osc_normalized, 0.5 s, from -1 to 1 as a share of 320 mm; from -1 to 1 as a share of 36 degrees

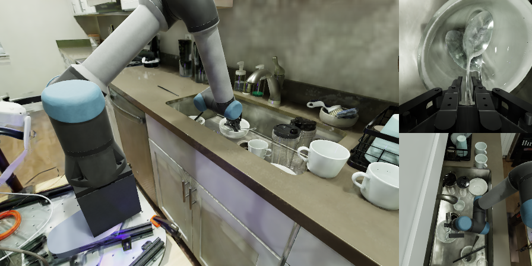R 678 77 -127, 34 -17 -92, 94 14 32, 14. Camera -41 -499 362, 54 68 -50, 78 -63 0

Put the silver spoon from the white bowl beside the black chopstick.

[-0.001, 0.000, -0.004, 0.000, 0.000, 0.000, 0.66]
